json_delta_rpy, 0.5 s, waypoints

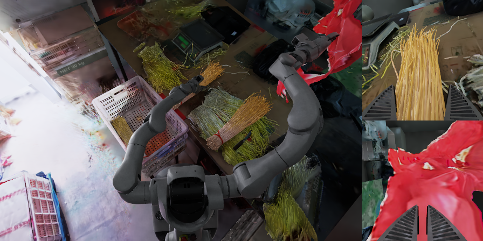R 635 -766 544, 50 -87 -4, -2 -5 100, 15. L 795 -182 46, 65 -48 -59, -72 -64 -27, 101. Camera -95 23 1179, 46 -2 -89, -6 -100 -1

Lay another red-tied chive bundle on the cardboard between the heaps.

{"right": {"position": {"x": 0.2, "y": 0.2, "z": 0.2}, "grip": 0.11}, "left": {"position": {"x": -8.1, "y": 23.9, "z": 94.4}, "rotation": {"roll": -0.3, "pitch": -0.2, "yaw": 0.5}, "grip": 0.85}}
